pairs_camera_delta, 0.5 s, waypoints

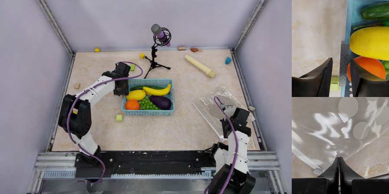R 442 196 949, 26 10 96, 96 -13 -25, 0. L -135 -19 1020, -2 8 100, 100 -3 2, 31. Camera 964, -3 -48 -87

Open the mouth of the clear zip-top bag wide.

R: position x=+36 y=-76 z=+6 rotation rx=+1.1 ry=-2.1 rz=-0.5 | L: position x=+20 y=-18 z=-57 rotation rx=+0.6 ry=+2.5 rz=+2.6 grip=-1
